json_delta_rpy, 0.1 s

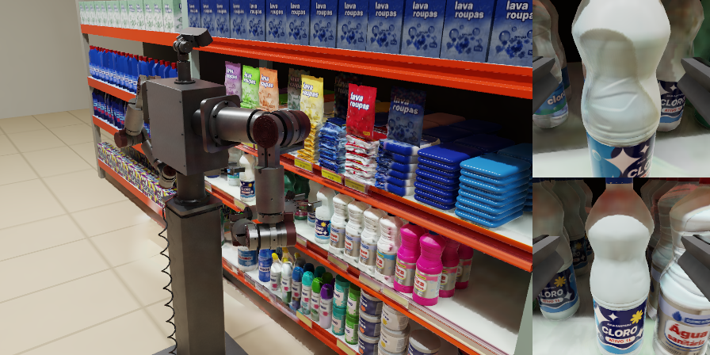R 347 -214 202, 99 5 -9, 5 -100 -1, 78. L 381 338 176, 98 -15 -8, -15 -99 0, 81. Camera -766 -1443 892, 55 76 -34, 81 -59 0

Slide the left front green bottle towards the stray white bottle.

{"right": {"grip": 0.96}, "left": {"position": {"x": -9.2, "y": 1.7, "z": 5.7}, "grip": 1.00}}
